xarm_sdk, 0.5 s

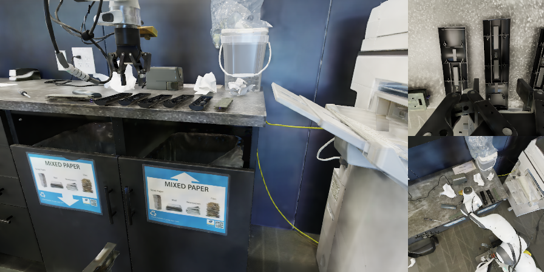R 737 126 61, 1 -1 -100, -2 -100 1, 58. Camera 26 -262 149, 92 19 -33, 20 -98 1
arm.set_servo_cartesian([737.3, 126.1, 61.2, 179.6, -0.4, -1.1])
arm.set_gripper_position(559)

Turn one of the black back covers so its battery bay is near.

arm.set_servo_cartesian([748.9, 124.9, 58.9, 180.1, 0.2, 3.0])
arm.set_gripper_position(564)
